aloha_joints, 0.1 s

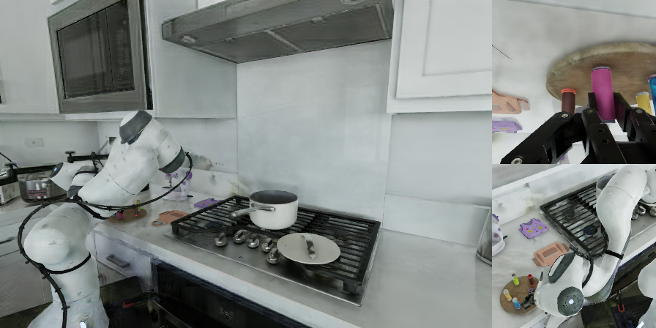R joints -20 51 105 -151 -104 104 113, 475 -173 53, 36 -60 -71, 85 52 -1, 20. Camera -811 -56 465, 82 -54 -17, -55 -84 -1
[-0.348, 0.883, 1.827, -2.643, -1.808, 1.816, 1.970, 0.23]

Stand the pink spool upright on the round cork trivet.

[-0.348, 0.883, 1.827, -2.643, -1.808, 1.816, 1.970, 0.05]
